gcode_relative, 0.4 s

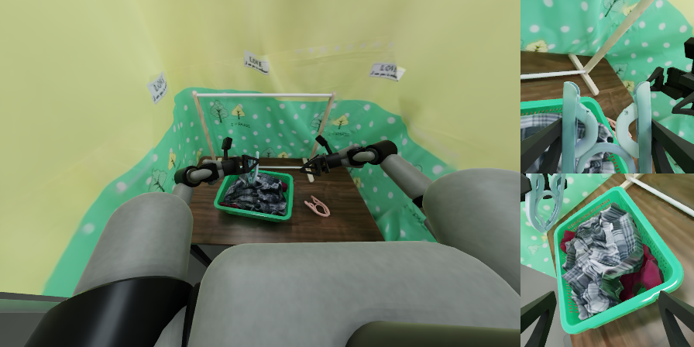R 502 -134 252, 19 84 -50, 77 -44 -46, 89. L 514 86 277, 54 -81 -23, -56 -55 62, 69. Base. Camera 63 58 676, 69 -1 -72, -1 -100 0

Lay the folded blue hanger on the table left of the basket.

T1 G91 G1 X-8.8 Y-38.7 Z-33.1 A-15.0 B-0.7 C-4.5 S76.8
T2 G91 G1 X0.2 Y39.3 Z-21.8 A11.5 B5.4 C8.5 S65.3
